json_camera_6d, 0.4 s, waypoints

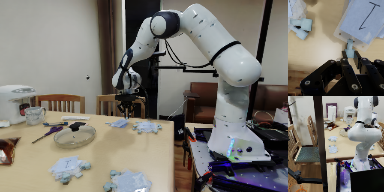R -121 146 1041, -1 97 24, -100 -3 8, 20. Camera 417, 1 -97 -23
{"arm": {"position": [-0.121, 0.146, 1.041], "rotation": [-0.080, 0.244, -0.967, -0.997, -0.027, 0.076], "gripper": 0.020}}

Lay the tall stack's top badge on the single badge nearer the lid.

{"arm": {"position": [-0.128, 0.153, 1.043], "rotation": [-0.094, 0.231, -0.968, -0.996, -0.019, 0.092], "gripper": 0.000}}
